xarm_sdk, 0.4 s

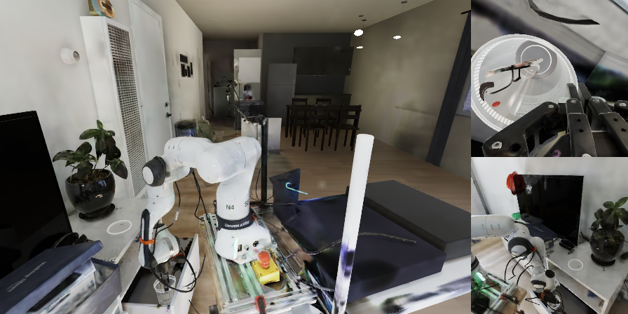R 272 -293 229, -4 15 -99, -21 97 16, 6. Camera 170 668 1247, -25 -91 -33, -96 26 0
arm.set_servo_cartesian([272.5, -292.7, 228.8, 171.0, -0.6, -167.9])
arm.set_gripper_position(58)

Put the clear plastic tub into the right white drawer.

arm.set_servo_cartesian([277.3, -296.5, 201.1, 170.0, 0.3, -168.5])
arm.set_gripper_position(0)
